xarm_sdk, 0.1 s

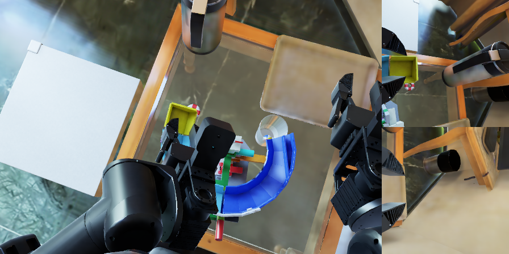R 454 -195 406, 83 0 -56, 0 -100 0, 40. L 307 75 299, 63 27 -73, 5 -95 -31, 31. Camera 172 16 1086, 18 6 -98, 31 -95 0
right.set_servo_cartesian([453.7, -194.8, 405.8, -179.6, -55.7, -0.2])
right.set_gripper_position(357)
left.set_servo_cartesian([307.1, 74.5, 298.9, -156.8, -37.7, -11.8])
left.set_gripper_position(278)

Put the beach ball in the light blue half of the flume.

right.set_servo_cartesian([451.4, -204.5, 402.1, -181.0, -54.9, 0.6])
left.set_servo_cartesian([307.2, 74.7, 298.9, -156.8, -37.7, -11.9])
left.set_gripper_position(284)
